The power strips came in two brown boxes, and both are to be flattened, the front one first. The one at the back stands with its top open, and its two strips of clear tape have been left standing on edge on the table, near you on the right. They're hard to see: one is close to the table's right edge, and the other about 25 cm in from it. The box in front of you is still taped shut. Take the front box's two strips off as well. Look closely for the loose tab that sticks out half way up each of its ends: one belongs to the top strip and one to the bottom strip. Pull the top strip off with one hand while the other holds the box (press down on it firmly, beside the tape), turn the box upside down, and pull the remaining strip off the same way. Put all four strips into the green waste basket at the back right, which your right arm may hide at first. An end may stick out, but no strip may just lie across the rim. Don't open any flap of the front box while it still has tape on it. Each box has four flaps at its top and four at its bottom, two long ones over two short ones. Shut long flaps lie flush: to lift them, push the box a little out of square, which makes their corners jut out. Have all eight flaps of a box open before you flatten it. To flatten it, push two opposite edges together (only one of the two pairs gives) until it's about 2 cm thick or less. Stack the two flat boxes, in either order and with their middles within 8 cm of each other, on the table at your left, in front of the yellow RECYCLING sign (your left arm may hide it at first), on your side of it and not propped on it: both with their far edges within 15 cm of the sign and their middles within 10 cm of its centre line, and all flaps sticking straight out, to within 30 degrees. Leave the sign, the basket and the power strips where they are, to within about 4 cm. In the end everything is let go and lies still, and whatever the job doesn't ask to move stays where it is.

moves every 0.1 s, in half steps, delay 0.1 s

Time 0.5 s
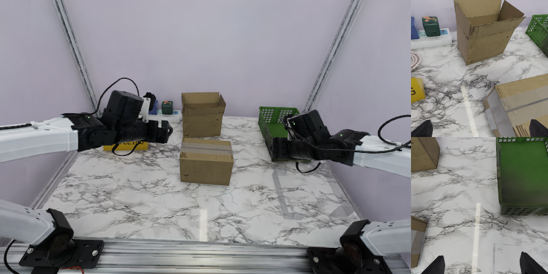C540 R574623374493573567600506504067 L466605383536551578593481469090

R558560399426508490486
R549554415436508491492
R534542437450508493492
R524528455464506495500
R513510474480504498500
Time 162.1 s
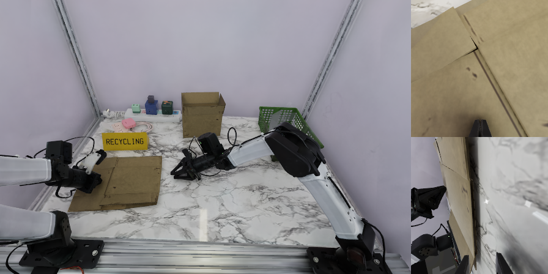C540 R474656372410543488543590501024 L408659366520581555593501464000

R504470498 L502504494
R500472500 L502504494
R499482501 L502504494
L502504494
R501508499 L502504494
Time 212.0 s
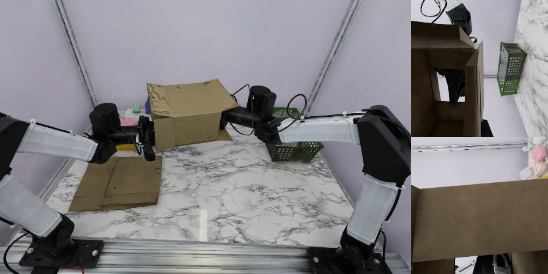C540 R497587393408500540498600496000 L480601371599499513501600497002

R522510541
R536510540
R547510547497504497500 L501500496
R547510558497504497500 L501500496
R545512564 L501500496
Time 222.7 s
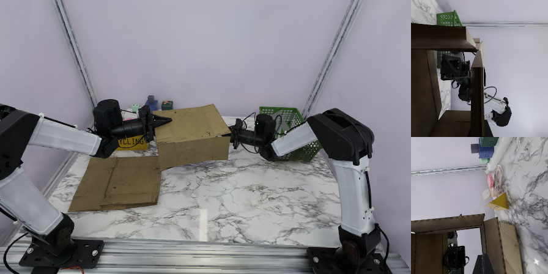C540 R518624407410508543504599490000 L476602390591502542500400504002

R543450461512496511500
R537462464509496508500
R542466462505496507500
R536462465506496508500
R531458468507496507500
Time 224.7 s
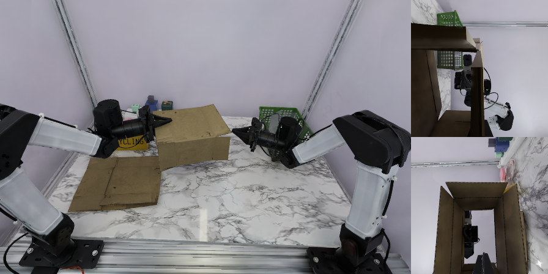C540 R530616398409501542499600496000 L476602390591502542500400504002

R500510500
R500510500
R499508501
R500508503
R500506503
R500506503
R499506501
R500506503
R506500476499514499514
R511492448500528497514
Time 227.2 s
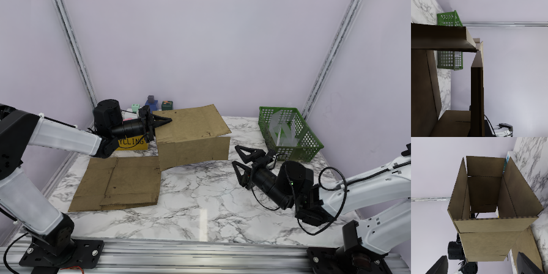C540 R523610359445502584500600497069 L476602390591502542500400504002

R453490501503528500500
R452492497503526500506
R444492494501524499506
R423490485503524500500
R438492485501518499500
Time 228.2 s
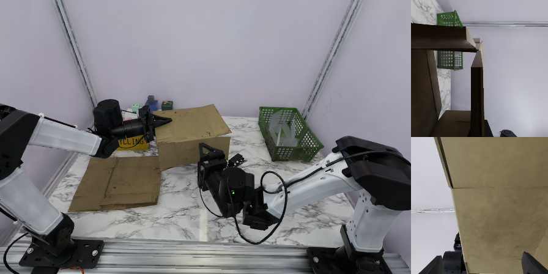C540 R498608357462499593497600499074 L476602390591502542500400504002

R481510558499506492500
R476510569499504492500
R476512575499502492500
R470512564499498492500
R464512559499496492500 L501502496
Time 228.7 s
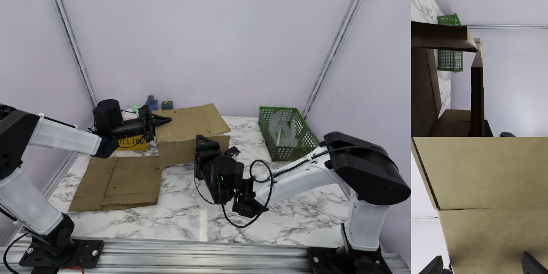C540 R497608369467500594497600499074 L475602391589502545500400504002

R467508540498494490494 L502502494
R476502524499494492494 L502502491
R482496508499494492485 L502502491499506501498
R486488504500496494489 L502502491499506501498
R486482504500496494482 L504502493
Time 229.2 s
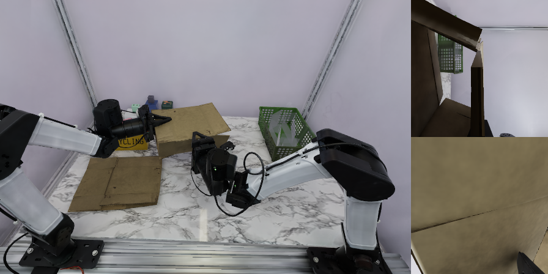C540 R494609374466501594498600499059 L475602391589503545501400504002

R487482502500496494488 L502498494
R489480504500496494482 L504496493
R490480502499496492489 L504494493
R490478502499496492482 L504494493
R490478502499496492488 L502492494
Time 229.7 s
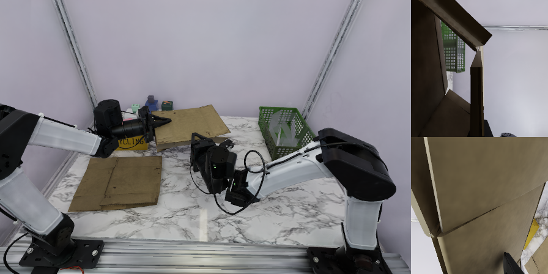C540 R494606374466500594497600499035 L475603391590504544501400506002

R493476502499496492481 L504492496
R493480502499496492488 L504492496
R493480502499496492476 L504492496
R493482502499498489482 L503492497
R492486503499498489490 L503492497
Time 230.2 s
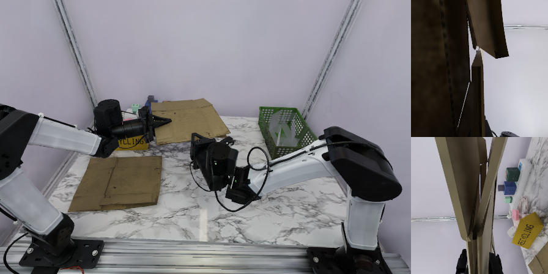C540 R494603374466499594496600499007 L475602391590504544502400505002

R492494503499498489495 L503496497
R492496503498498490495 L503498497500502497514
R493496502499498492495 L503498497500502497508
R493496502499498492495 L503500497500502500507
R493492502501498493495 L494506510501492501500
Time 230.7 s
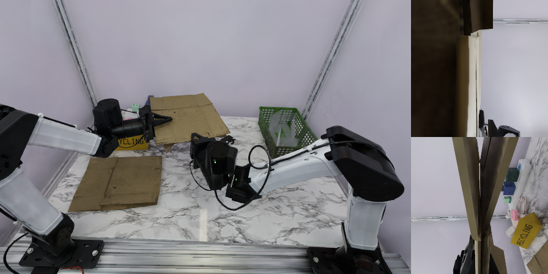C540 R493603374466500594498600499006 L476601389592502540500400505011

R493494502501498493495 L495506512501492501500
R494494500501498493495 L496506510501492501500
R496496499500496494495 L496506507500494503500
R496498499 L475512504
L453518501
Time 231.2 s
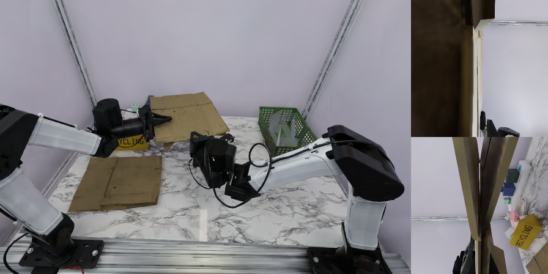C540 R493602375466502594500600499006 L476601389591501541499400505011

L426518490
L410520481
R506504500 L405520480499492501500
R514504502500508500495 L429520490499492501500
R517504505500510500495 L440522492497492503500
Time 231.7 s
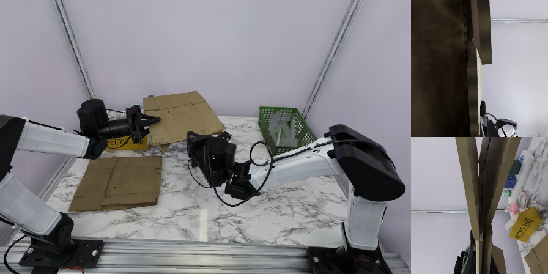C540 R490602374460502592501600499006 L465599386592500540499400502011

R517502505501510501495 L447526493495494503500
R517502505500510503495 L444532494492492503500
R511500502500506503495 L449536495489492504500
R503496500500502506495 L459546495485492502500
R497490500502498507495 L464552498482492503500
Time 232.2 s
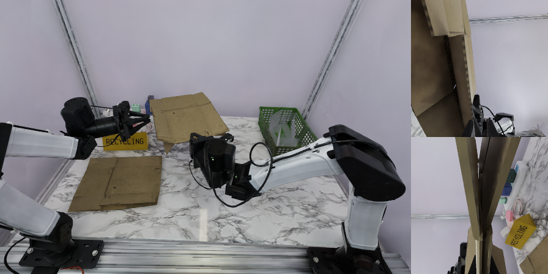C540 R493604375466503594505600498006 L458596384592497539498400496011

R494488498501496508495 L465554501482492503500
R494488498501496508495 L463552502480490504500
R493488496502496507495 L463550502482490503500
R494490498502496507495 L467552501479490503500
R496492499502496507495 L473556503477490501500
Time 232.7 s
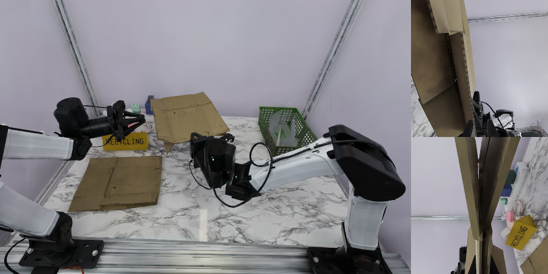C540 R493603375466502594503600499006 L455595382592497538499400494011

R496494499 L478558507477490501500
R496500499 L481556510477488501500
R496502499 L479556511477488501500
R497502500 L479554511477488501500
L479554511477488501500
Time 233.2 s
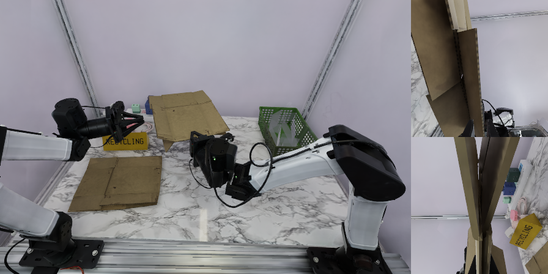C540 R493602374465501594501600499006 L454596381593497538499400495011

L484548512480488501500
L489536512483492501500
L494524510489494501500
L496516510493496502500
L498510506
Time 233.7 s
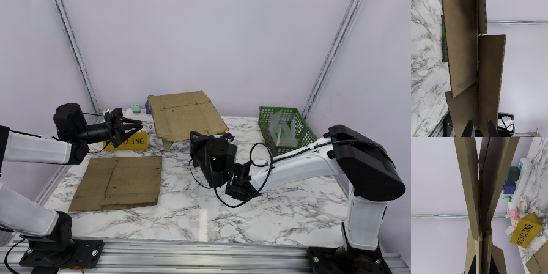C540 R493602374464501593500600499006 L452602382591501541499400504011

L500504503
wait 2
L500496500
L500496500
L501496499
L500496500
L500496500
L500496500
L500496500
R482532487497466495495 L474494472496508531500
R463560475494430492495 L448492444491516561500
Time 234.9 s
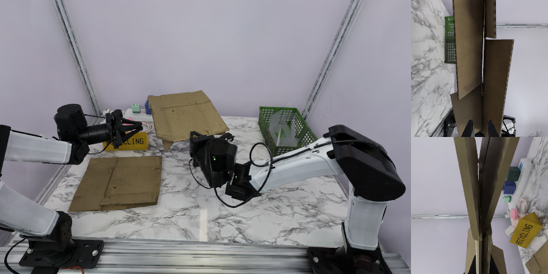C540 R492603374463501593501600499006 L452604383591505542502400506011

R447576466491412486495 L424446444508518582500
R435554459490406491495 L410412439524524596500
R412516454491404498495 L397424430525526610500
R401510452490402496495 L380428421530528623500
R392514450490398491495 L369438413534530634500
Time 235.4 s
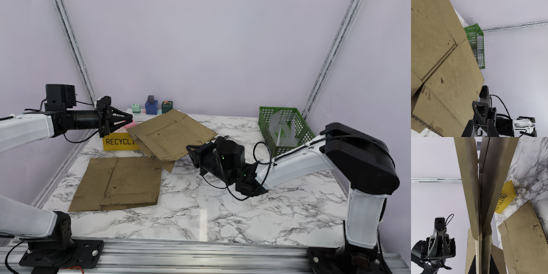C540 R486619372426516565514599492006 L442596386585527545531405497011

R385516455490398491495 L361456401533532644500
R388520457488398489495 L359472388530534650500
R397524460487398488495 L361488382525536650500
R395512474494406495495 L371502386519534645495
R392498487500414500495 L387516398512530631495
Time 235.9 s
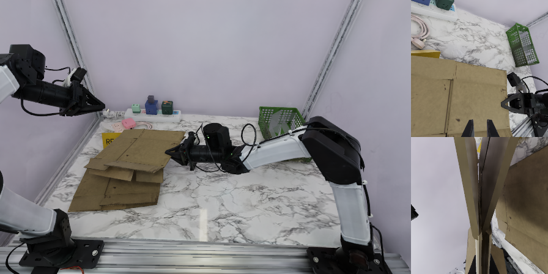C540 R466623369404525515524597492006 L419586380553566553584451477008

R406506494506434508495 L415506430518520604492
R422520495511450512495 L428480460534512586500
R452564485507468507495 L451522483530508556500
R468598482506478502495 L470584495521504534500
R485604484504486501495 L485642502508502515500
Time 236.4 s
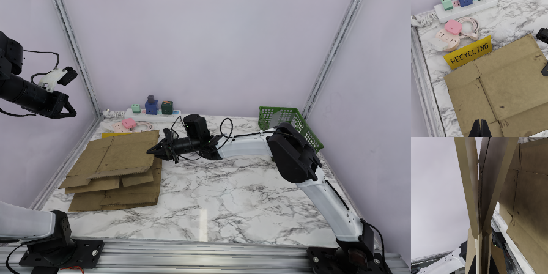C540 R454632372403524490524597497006 L407592369522578559594500465000

R488590487506490505495 L490656518508500509500
R488556489508492509495 L490642529516500506500
R491546486506492505495 L492630533522500506500
R492534488504492504495 L496628529520500504500
R493528486503492503495 L497632524516500503500
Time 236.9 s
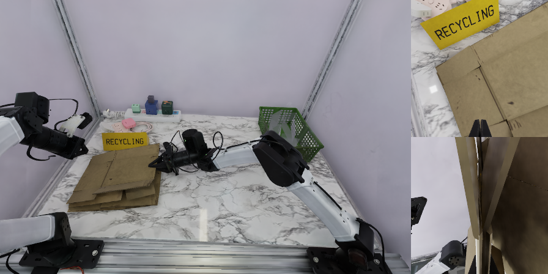C540 R453644371403523489523597498006 L407627367521582554594500465000

R495524488503494500495 L500618516511500502500
R495522488503494500495 L501604514510500501500
R495522488503494500495 L502578510506502500500
R495522488503494500495 L504564504501502499500
R495520488501494499519 L503534505
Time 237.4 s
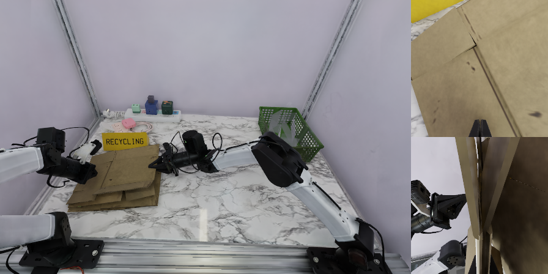C540 R453645371403522488523597499006 L407649365521583552594498465000

R496516489501494499519 L505514507
R496510489499496499517 L505502507507500498500
R495496493 L504500504
R494484498 L506502500
R494482500 L506500500
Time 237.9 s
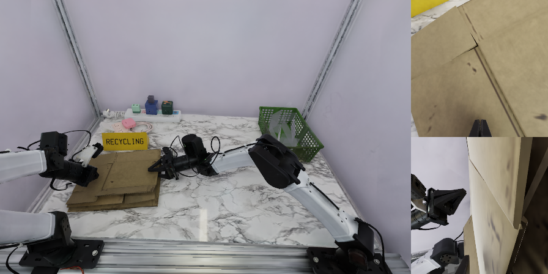C540 R453649369404523485524597499024 L407652366520582553594499465000

R499496504501502496500 L506508502
R502510504502504489500 L505514507504500498500
R503514503503502487500 L504520504
R503512503508502488500 L504522504
R529508507508502485500 L503516503
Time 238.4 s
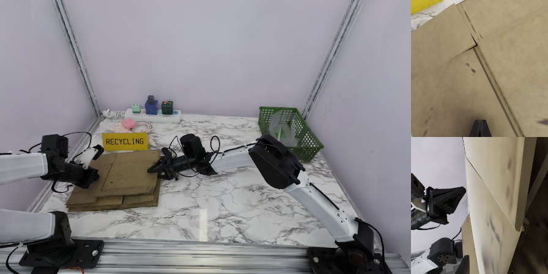C540 R453651369405528484528596500024 L407655366520582554594500465000

R555506511507504483500 L503512503
R580504515504506480500 L504510501
R596490521506508478500 L505510497497500497500
R597472529505510483500 L507510495
R597472535505512486500 L507508495496500496500
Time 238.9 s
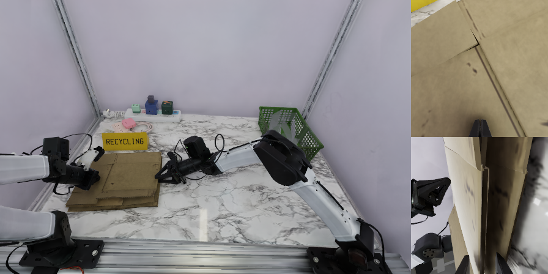C540 R463654367409539484539592502024 L407656367520581555594501465000

R570476527504510490500 L504508496
R542480516504506493500 L504508496
R522482511503504497500 L505508494
R516486503 L507506495
R513484503 L505506494
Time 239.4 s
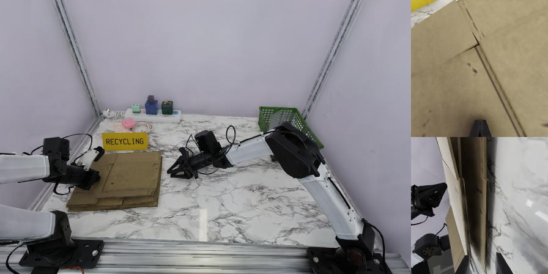C540 R471653371410542487542591501024 L407656367520581555594501465000

R513482503 L505506494
R512482505 L504506493
R507482507 L504506493
R506488508 L504506493
R503500505 L504506493
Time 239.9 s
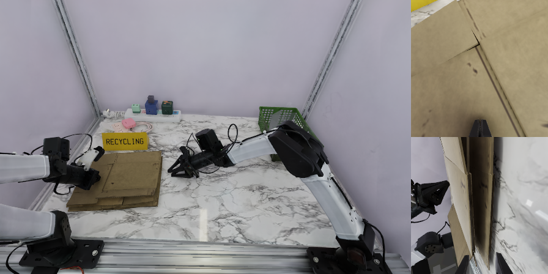C540 R472650371410542487542591502024 L407656367520581555594500465000

R504510504 L504506493
R501510501 L504506493
R500508503 L502506494
R500508500 L504506493
R500506500 L502504494
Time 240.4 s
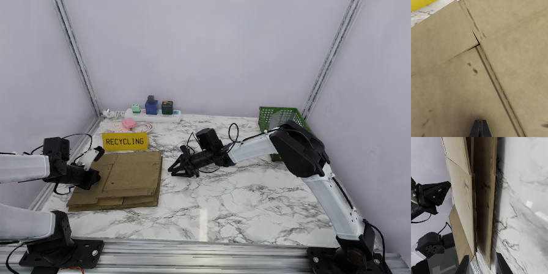C540 R472650371410542488542591502024 L407656367520581555594500465000

R500506500 L502504494
R500506500 L502506491
R500506500 L501506493
R500506500 L501504493
R500506500 L502460486493500499500
R500506500 L504412480489498498500
R500506500 L504404480487496499500
R500506500 L501406496495494503500
R500506500 L503444484489484506500
R500506500 L504474466479474511500
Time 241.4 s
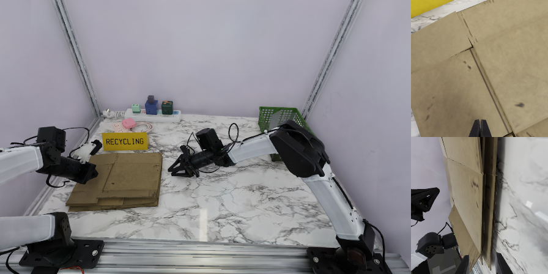C540 R472650371410542488542591502024 L410647362522585547594494467000

R500504500 L543470458481480515500
R500504500 L575456457486490519500
R500504500 L616446459491510519500
R500504500 L632442465497520516500
R500504500 L602454484504512511500
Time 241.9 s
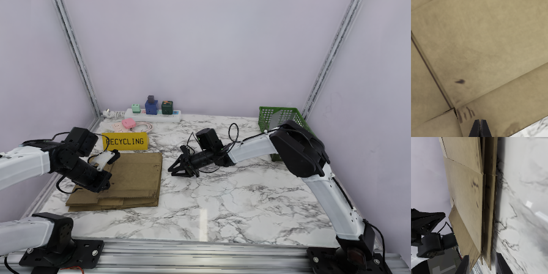C540 R472650371410542488542591502024 L430646348519594529590495456000

R500504500 L571466501507502507500
R500504500 L535480523514490502500
R499504499 L526486534518490497500
L524496537524492494500
L519514538524494494500
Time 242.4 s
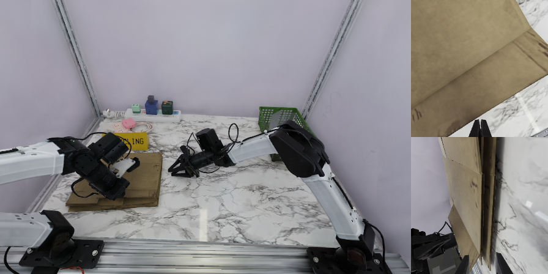C540 R472651371410542488543590502024 L439647344517596523588496452000

L506538521517496499500
L496550510510496504500
L500528516513498501500
L504504525515498498500
L512484535520498496500
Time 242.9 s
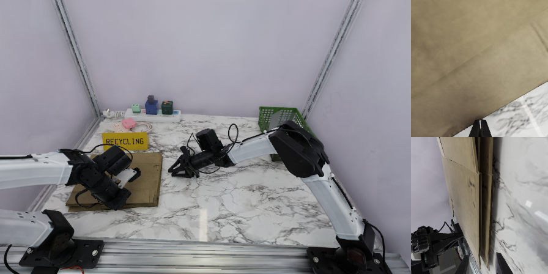C540 R472651371410543488543590502024 L438657340514597520588497453000

L511480536520498496500
L511480533520498496500
L509482532518498497500
L507482528515498498500
L506484521513500498500
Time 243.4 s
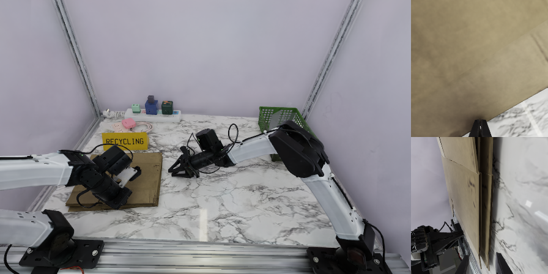C540 R472651371410543488543590502024 L439656343515596525589499453000

L505488515508500497500
L505490510
L503494505
hold
hold
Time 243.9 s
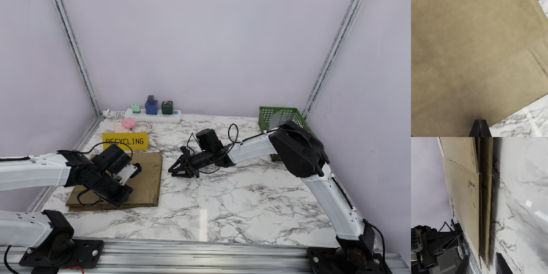C540 R472651371410543488543590502024 L439655345516594529589500454000

R535464494498498496524 L482460478489504506514
R571430486494496492524 L460422454480510514507
R597386484494496492536 L450382451481510513529
R607338488499496499522 L443368450485510508521
R590320492505494507529 L437376447485508505540
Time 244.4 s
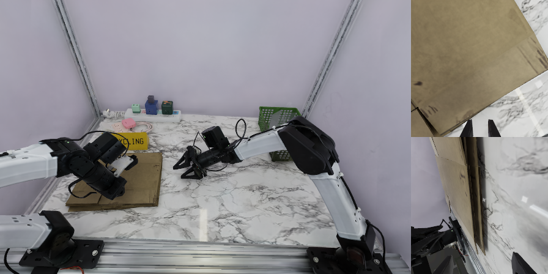C540 R483642372412547488547588498068 L436638344515594530588501452029

R580340485506494508516 L436384446483506504531
R564396479500494503516 L446394455487504502540
R551442476496494499507 L455404463490504499526
R534480471493492496500 L468428469490504499524
R524494473493492496500 L479448476491502498512
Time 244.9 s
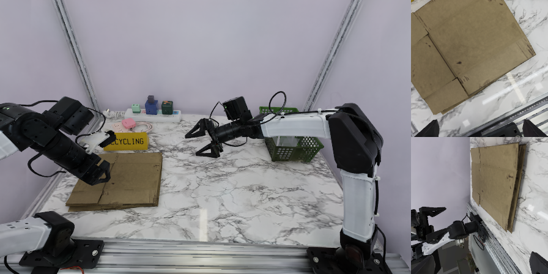C540 R493619375409541492541591502090 L426615342514593533589502455083

R518494473496494496500 L492474479491504498507
R514490475497494497500 L499490480491504498500
R513488477499494499500 L502498483491504498500
R513486479 L503498487493504496500
R512486481 L505498488494502498500
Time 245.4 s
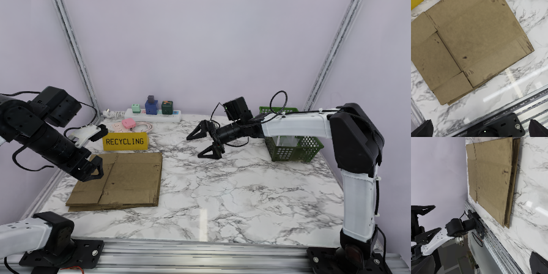C540 R494620374410543490543590501090 L424612341514594532589502454089

R508486485 L505496491496502496500
R504492493 L504496493
L504498496
R500506500
R499506501
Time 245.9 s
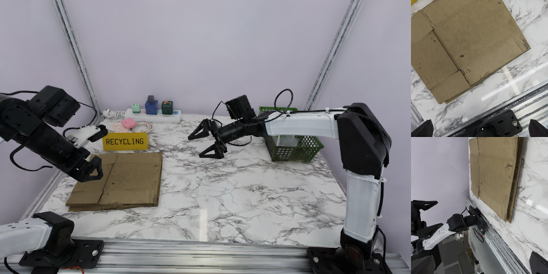C540 R495617372410542489542591502090 L425612339516594530589500454089

R499506501
R499506501
R499506501
R499504501
R499504501
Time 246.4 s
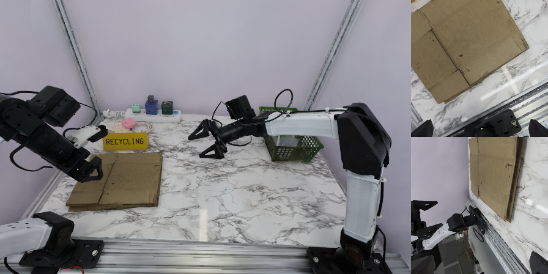C540 R495617372410542489542591502090 L425612339516594530589499454089

R499504501
R499504501
R499504501
R499504501
R499504501
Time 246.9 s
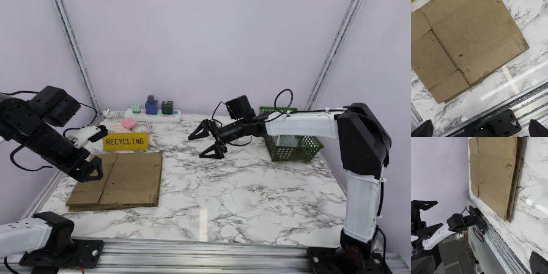C540 R495617372410542489542591502090 L425612339516594530589499454089

R499504501
R499504501
R499504501
R499504501
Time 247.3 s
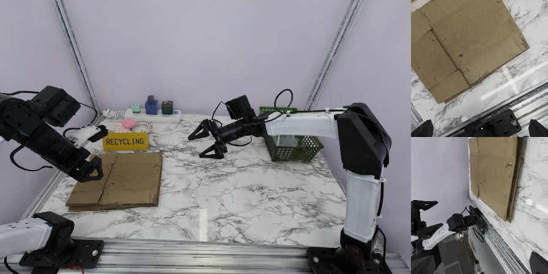C540 R495617372410542489542591502090 L425612339516594530589499454089

R499504501
R499504501
done
